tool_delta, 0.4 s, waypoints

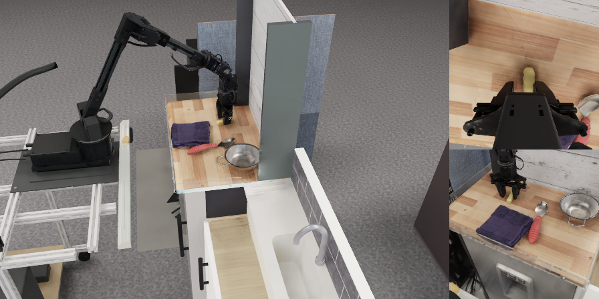R -1 753 1068, -1 100 0, 36 0 -93, 27. Camera 770, 0 63 77, 100 0 0

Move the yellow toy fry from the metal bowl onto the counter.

R497499468500499500512
